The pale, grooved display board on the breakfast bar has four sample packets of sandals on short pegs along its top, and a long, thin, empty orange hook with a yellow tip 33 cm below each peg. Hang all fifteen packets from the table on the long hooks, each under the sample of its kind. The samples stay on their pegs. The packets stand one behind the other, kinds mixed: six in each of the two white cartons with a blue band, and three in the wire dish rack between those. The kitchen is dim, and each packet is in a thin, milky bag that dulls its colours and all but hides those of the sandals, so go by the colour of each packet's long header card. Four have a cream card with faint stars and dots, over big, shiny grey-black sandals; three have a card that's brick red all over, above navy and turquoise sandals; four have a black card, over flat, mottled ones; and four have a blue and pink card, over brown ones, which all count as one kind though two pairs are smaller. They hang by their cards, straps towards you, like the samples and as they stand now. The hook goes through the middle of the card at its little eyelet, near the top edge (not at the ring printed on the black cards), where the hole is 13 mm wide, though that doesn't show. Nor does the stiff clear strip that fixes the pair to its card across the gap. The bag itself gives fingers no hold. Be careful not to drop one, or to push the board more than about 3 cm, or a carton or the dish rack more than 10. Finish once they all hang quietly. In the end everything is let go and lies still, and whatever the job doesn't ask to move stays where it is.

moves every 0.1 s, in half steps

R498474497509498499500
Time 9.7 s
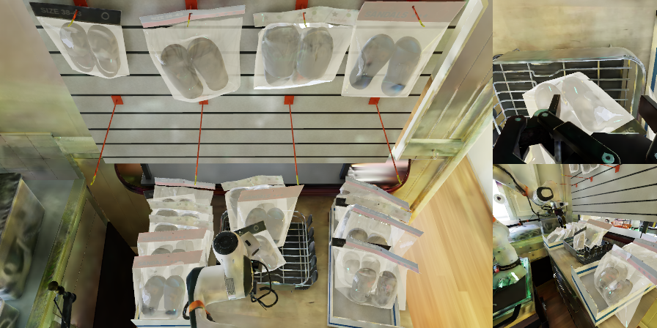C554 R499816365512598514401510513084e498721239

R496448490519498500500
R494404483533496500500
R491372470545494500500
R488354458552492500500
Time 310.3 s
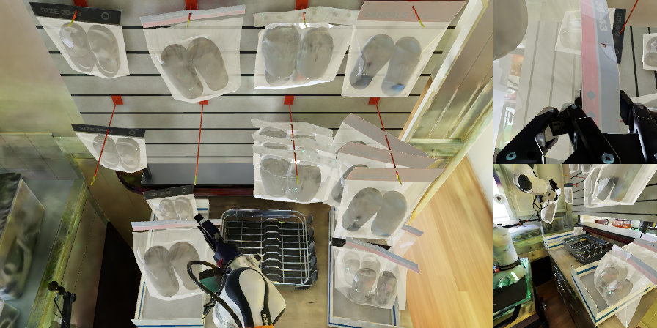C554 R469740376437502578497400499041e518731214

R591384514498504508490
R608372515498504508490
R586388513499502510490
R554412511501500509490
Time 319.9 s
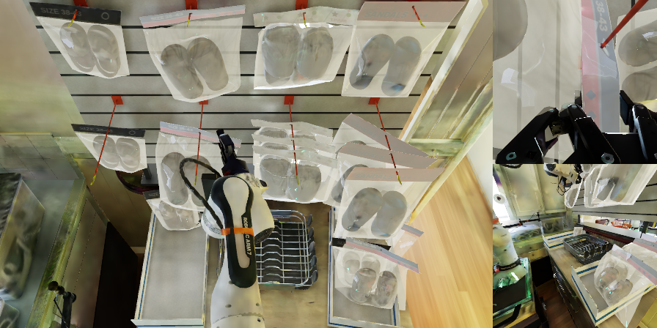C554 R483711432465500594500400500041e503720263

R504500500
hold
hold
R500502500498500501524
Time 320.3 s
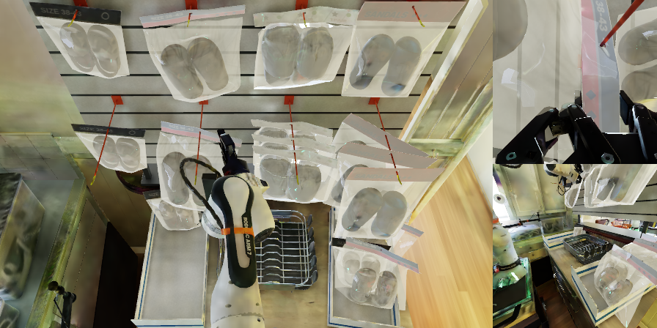C554 R484711432466500594499400500041e503720263

R500502500498500501524
R500502500498500501524
R500504500498500501517
R500508500500502500508
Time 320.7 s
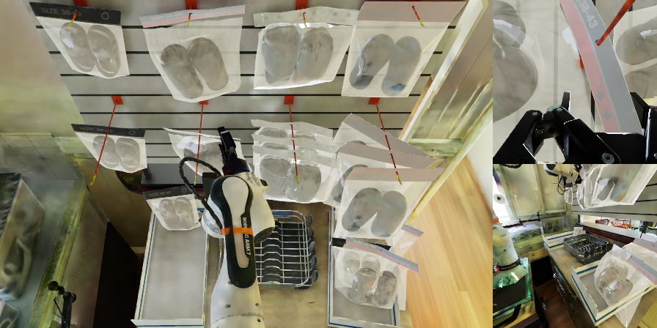C554 R484710432465500594501400500064e503720263

R500508500
R500508500
R500506500
R499504498
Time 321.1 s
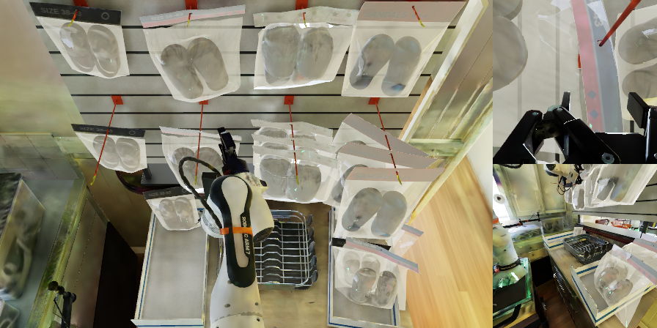C554 R484711432466500594501400500064e503720263

hold
hold
hold
R507500481
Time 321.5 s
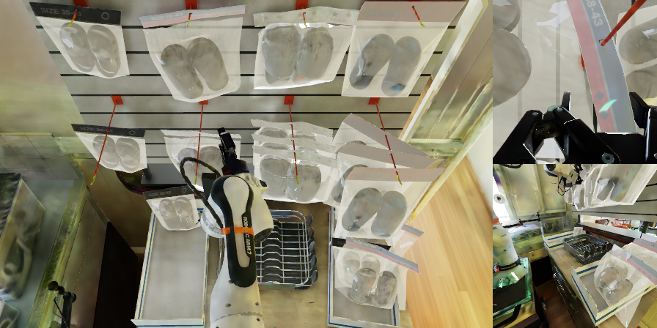C554 R484712432466500594501400500064e503720263

R514498465
R515506437500496500500
R515512411500494500500
R512514410500492500500
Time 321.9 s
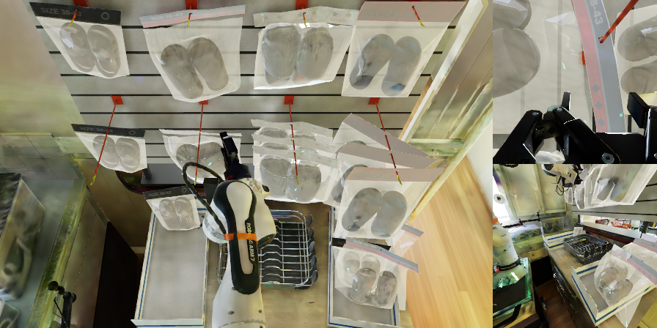C554 R486712427467500594500400500064e504720258

R504524401500488500500
R495534397500484500500
R486544391500482500500
R487536411501484502500
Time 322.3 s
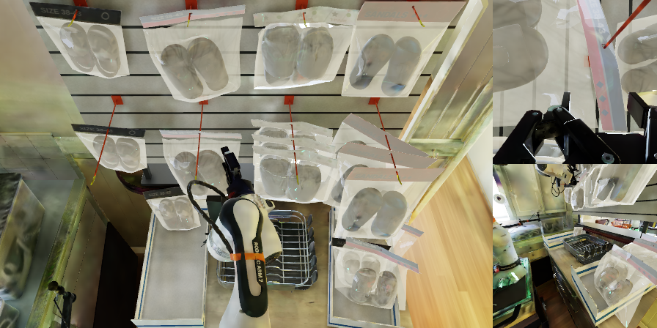C554 R486716415464501593499400501064e508720247

R486538410499482503500
R484542406498482501500
R484548399497480502500
R484560399490482499500
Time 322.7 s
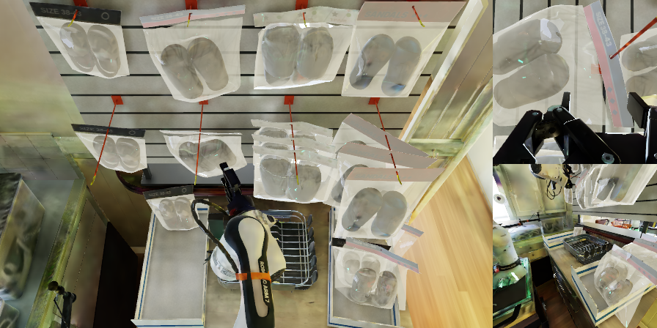C554 R486722405460502592499400502064e511722237

R483570402486482500500
R479576407479484501500
R476584416473486503500
R473590423468488501500
